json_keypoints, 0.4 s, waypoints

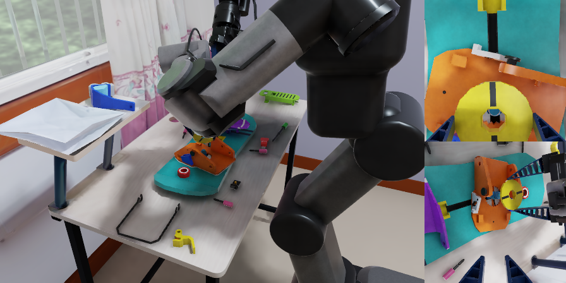R 366 -186 232, -12 64 -75, 15 76 63, 17. L 332 -8 99, 2 -36 -93, -100 -4 -1, 64. Camera -64 816 601, 35 -79 -50, -91 -41 0
{"right": {"points": [380.5, -263.7, 322.2, 363.0, -200.6, 219.9, 368.6, -172.1, 243.3]}, "left": {"points": [329.5, 34.8, 211.2, 290.0, -9.8, 99.0, 373.6, -6.5, 99.4]}}

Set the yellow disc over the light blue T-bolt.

{"right": {"points": [379.9, -264.0, 321.7, 362.6, -200.4, 219.8, 368.1, -172.6, 242.7]}, "left": {"points": [333.2, 35.5, 185.6, 314.3, -7.3, 73.0, 356.6, -5.8, 73.3]}}
